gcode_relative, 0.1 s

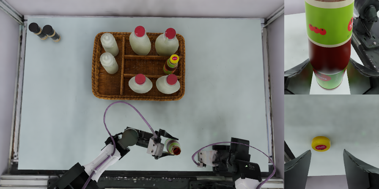R 147 -369 30, 2 -2 -100, 100 2 2, 54. L 195 -122 130, -25 -97 -1, -97 25 1, 53. Camera 302 1 1008, 11 0 -99, 1 -100 0

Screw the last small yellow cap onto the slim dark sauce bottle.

T1 G91 G1 X-0.5 Y0.5 Z-1.8 A0.0 B0.2 C0.0 S54.5
T2 G91 G1 X0.0 Y0.0 Z0.0 A0.0 B0.0 C0.0 S36.1
